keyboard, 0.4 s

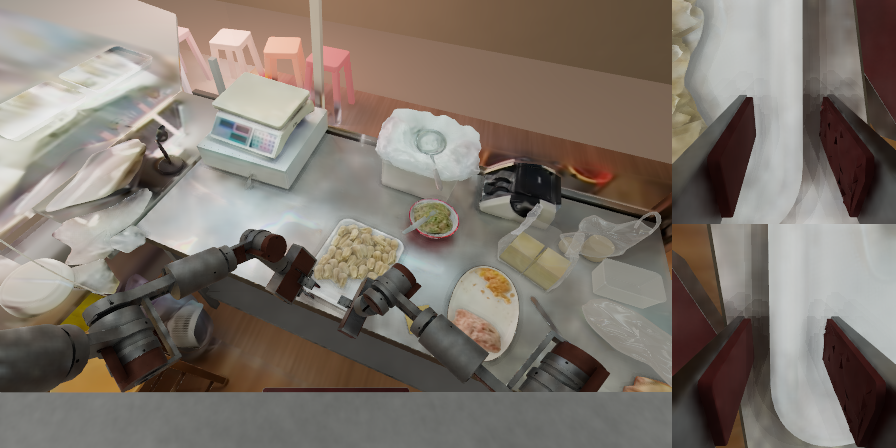R 48 933 360, -13 95 30, 47 -21 86, 33. L -73 933 426, 46 89 -4, -47 21 -86, 31. Base. Camera 960, 0 81 59, 100 0 0

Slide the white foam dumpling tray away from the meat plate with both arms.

R> a4 r1 x13 L> x13
